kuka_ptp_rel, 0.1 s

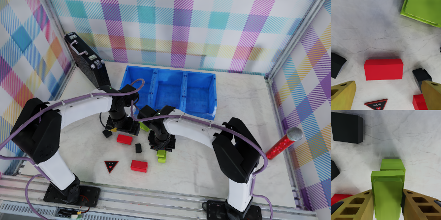R joints 55 109 79 -58 1 56, 206 -12 65, 3 3 -100, -1 -100 -3, 31. L joints -29 97 66 -57 2 -22, 261 154 72, 1 -4 -100, -13 -99 4, 80. Camera -128 -44 833, 57 4 -82, 10 -99 2

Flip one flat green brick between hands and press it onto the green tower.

R: PTP_REL {A1 0.03, A2 -0.04, A3 -0.02, A4 -0.04, A5 -0.02, A6 0.08}
R: GRIP(23.5)
L: PTP_REL {A1 -0.02, A2 0.08, A3 0.12, A4 -0.13, A5 -0.04, A6 -0.04}
L: GRIP(79.2)
